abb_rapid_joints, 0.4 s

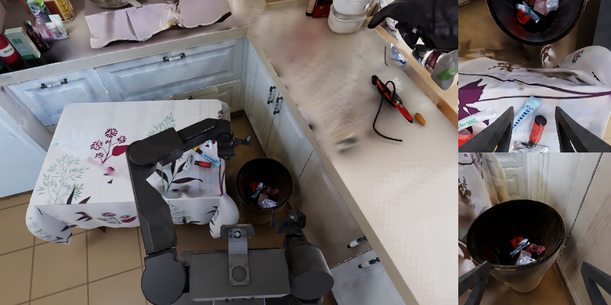R joints 31 6 -5 -134 -8 1 33, 286 -231 -77, 94 2 -34, 3 -100 1, 99. L joints 105 -15 -108 74 101 -35 -75, 485 17 85, 0 -6 -100, -100 0 0, 44. Camera -103 35 1054, 52 -2 -85, -3 -100 1
T_ROB_R: MoveAbsJ [30.8,6.1,-5.4,-133.6,-7.7,0.8,32.9], vmax, fine, tool0;
T_ROB_R: g_MoveTo 99.2;
T_ROB_L: MoveAbsJ [104.5,-14.7,-107.5,73.7,101.3,-34.7,-75.4], vmax, fine, tool0;
T_ROB_L: g_MoveTo 44.4;

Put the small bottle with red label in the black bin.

T_ROB_L: MoveAbsJ [108.6,-24.7,-113.5,75.0,97.8,-54.0,-73.7], vmax, fine, tool0;
T_ROB_L: g_MoveTo 46.0;
